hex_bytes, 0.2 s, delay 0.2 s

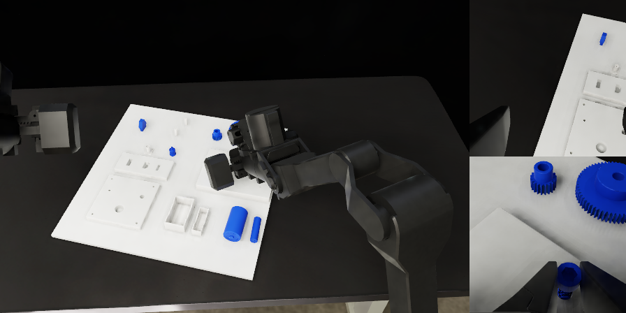R 10 670 626, -33 59 74, 91 -1 41, 9. L -298 430 455, -7 63 77, 100 2 8, 57. Camera 716, -1 73 68, 100 1 0

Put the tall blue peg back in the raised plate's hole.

7E980181B8007FF800FFF800800800800800800526
